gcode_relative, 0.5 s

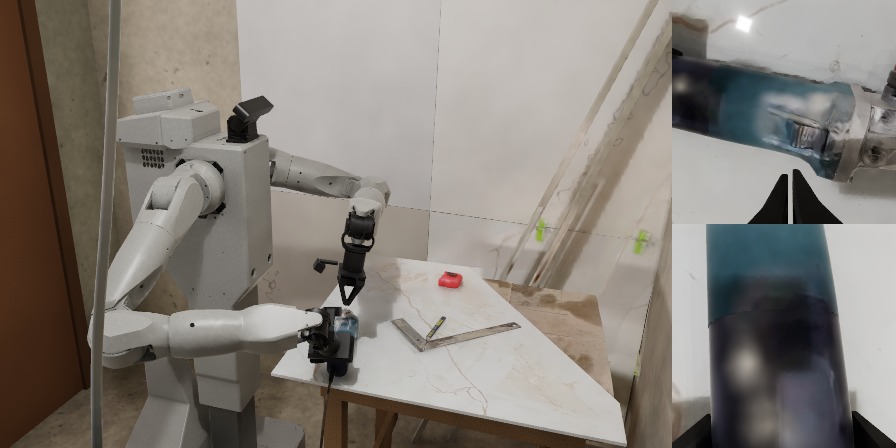R 469 -272 47, 6 64 -77, 99 8 14, 62. L 453 -144 143, -12 -17 -98, -35 93 -12, 2. Base. Camera 869 -1532 893, -29 89 -34, 95 31 0

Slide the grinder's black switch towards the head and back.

T1 G91 G1 X0.0 Y0.0 Z0.0 A0.0 B0.0 C0.0 S21.4
T2 G91 G1 X-4.5 Y-11.3 Z-23.7 A7.3 B-4.0 C-10.0 S0.0
